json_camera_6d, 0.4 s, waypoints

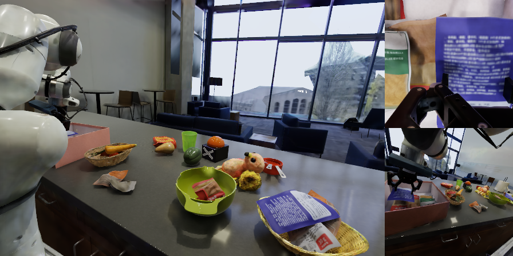R -715 31 988, -26 92 29, -91 -33 25, 66. Camera 382, 4 -97 -23
{"arm": {"position": [-0.715, 0.031, 0.988], "rotation": [-0.326, 0.200, -0.924, -0.910, -0.332, 0.249], "gripper": 0.066}}

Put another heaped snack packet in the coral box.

{"arm": {"position": [-0.729, 0.057, 0.998], "rotation": [-0.330, 0.206, -0.921, -0.906, -0.342, 0.248], "gripper": 0.065}}
